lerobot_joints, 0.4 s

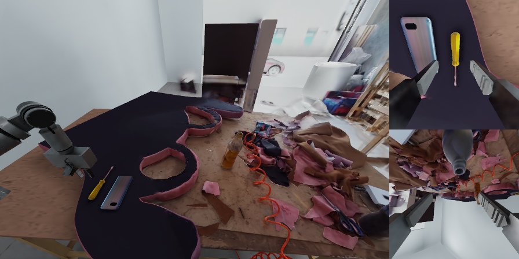R joints 115 -14 120 48 93 -105 -67, 256 -805 319, 67 42 -61, -53 85 0, 66. L joints -147 -49 139 -86 116 -104 -30, 433 472 219, 0 0 -100, 6 100 0, 44. Torso joints 141. Base. Camera 74 0 716, 82 0 -58, -1 -100 0
{"right_j1.pos": 115.1, "right_j2.pos": -13.8, "right_j3.pos": 120.4, "right_j4.pos": 47.7, "right_j5.pos": 92.8, "right_j6.pos": -105.0, "right_j7.pos": -67.3, "right_grip.pos": 84, "left_j1.pos": -147.4, "left_j2.pos": -49.5, "left_j3.pos": 139.1, "left_j4.pos": -85.8, "left_j5.pos": 116.4, "left_j6.pos": -104.5, "left_j7.pos": -29.7, "left_grip.pos": 57, "t1.pos": 141.0, "forward.pos": 0.0, "left.pos": 0.0, "turn_left.pos": 0.0}

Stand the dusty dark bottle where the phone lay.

{"right_j1.pos": 110.1, "right_j2.pos": -29.2, "right_j3.pos": 134.4, "right_j4.pos": 55.1, "right_j5.pos": 84.0, "right_j6.pos": -103.2, "right_j7.pos": -69.3, "right_grip.pos": 84, "left_j1.pos": -147.4, "left_j2.pos": -49.5, "left_j3.pos": 139.1, "left_j4.pos": -85.8, "left_j5.pos": 116.4, "left_j6.pos": -104.5, "left_j7.pos": -29.7, "left_grip.pos": 57, "t1.pos": 141.0, "forward.pos": 0.0, "left.pos": 0.0, "turn_left.pos": 0.0}
